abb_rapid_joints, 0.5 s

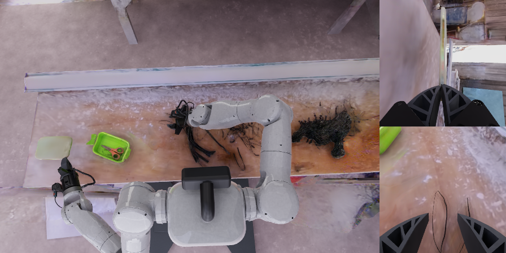R joints 1 -79 -46 -87 94 0 0, 410 130 32, 20 68 -71, 96 -28 1, 40. L joints 132 -82 -144 -100 -123 26 2, 225 609 96, 88 41 -25, 22 10 97, 7. Camera -10 32 1239, 31 0 -95, -4 -100 -2
T_ROB_R: MoveAbsJ [0.6,-78.8,-46.4,-87.0,93.8,-0.5,-0.4], vmax, fine, tool0;
T_ROB_R: g_MoveTo 39.5;
T_ROB_L: MoveAbsJ [131.9,-82.2,-143.7,-99.9,-123.1,25.7,2.3], vmax, fine, tool0;
T_ROB_L: g_MoveTo 7.2;

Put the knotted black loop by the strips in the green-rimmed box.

T_ROB_R: MoveAbsJ [-1.0,-79.6,-46.9,-85.7,93.1,-1.2,-0.5], vmax, fine, tool0;
T_ROB_R: g_MoveTo 39.8;
T_ROB_L: g_MoveTo 0.0;
